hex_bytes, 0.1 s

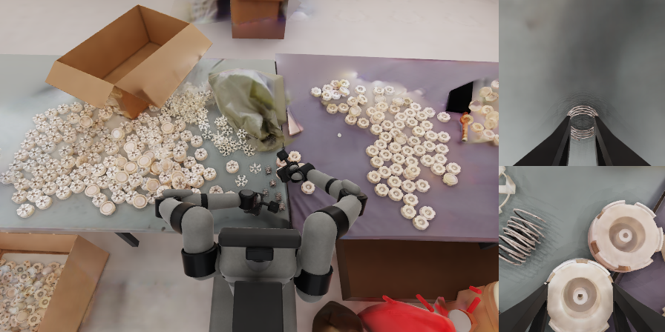R 167 1214 710, -31 82 47, 83 0 55, 51. L 29 1212 501, 9 100 -3, -28 0 -96, 20. Camera 1233, 0 85 52, 100 0 0

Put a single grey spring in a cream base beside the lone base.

8157F87CC80080080084680580A7BF7F6806805DAF
